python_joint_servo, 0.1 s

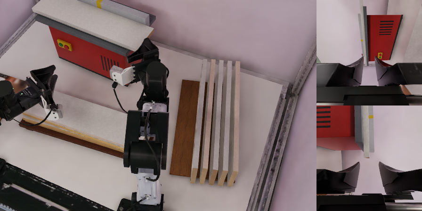R joints 13 90 43 47 -29 -89, 446 -146 246, 73 68 0, 0 -1 100, 58. L joints -54 60 20 35 -24 87, 276 104 220, 87 -49 -7, -7 1 -100, 33. Camera -309 -439 1073, 55 18 -82, 31 -95 0
right.servo_j([0.232, 1.575, 0.759, 0.822, -0.504, -1.551])
right.gripper.move(0.058)
left.servo_j([-0.939, 1.051, 0.355, 0.603, -0.423, 1.519])
left.gripper.move(0.033)

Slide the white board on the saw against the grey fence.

right.servo_j([0.260, 1.653, 0.815, 0.841, -0.500, -1.565])
left.servo_j([-0.711, 1.051, 0.383, 0.621, -0.097, 1.571])
left.gripper.move(0.034)
